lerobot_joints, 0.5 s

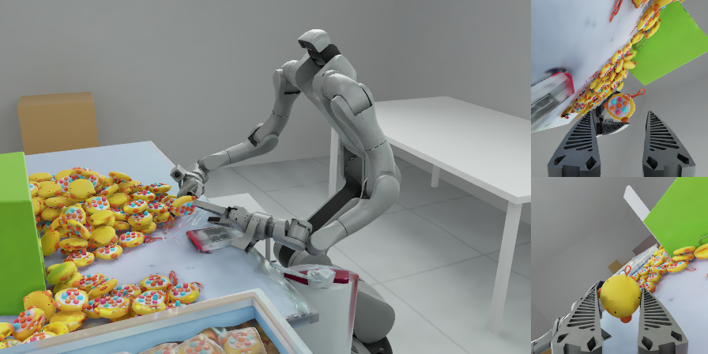R joints -49 -27 -16 -89 51 -23 54, 499 42 167, 34 94 4, 75 -24 -62, 96. L joints 76 19 -9 -93 -159 54 26, 450 100 160, 68 -73 4, 48 49 73, 119. Base. Camera 823 1664 862, -33 -88 -34, -94 35 0
{"right_j1.pos": -48.9, "right_j2.pos": -27.4, "right_j3.pos": -16.4, "right_j4.pos": -88.8, "right_j5.pos": 50.7, "right_j6.pos": -22.8, "right_j7.pos": 53.5, "right_grip.pos": 80, "left_j1.pos": 76.0, "left_j2.pos": 18.7, "left_j3.pos": -8.6, "left_j4.pos": -93.5, "left_j5.pos": -159.1, "left_j6.pos": 53.8, "left_j7.pos": 25.8, "left_grip.pos": 99, "forward.pos": 0.0, "left.pos": 0.0, "turn_left.pos": 0.0}

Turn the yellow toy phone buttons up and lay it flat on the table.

{"right_j1.pos": -48.9, "right_j2.pos": -27.4, "right_j3.pos": -16.4, "right_j4.pos": -88.8, "right_j5.pos": 50.7, "right_j6.pos": -22.8, "right_j7.pos": 53.5, "right_grip.pos": 75, "left_j1.pos": 74.2, "left_j2.pos": 17.2, "left_j3.pos": -6.6, "left_j4.pos": -94.2, "left_j5.pos": -157.4, "left_j6.pos": 50.9, "left_j7.pos": 26.0, "left_grip.pos": 99, "forward.pos": 0.0, "left.pos": 0.0, "turn_left.pos": 0.0}
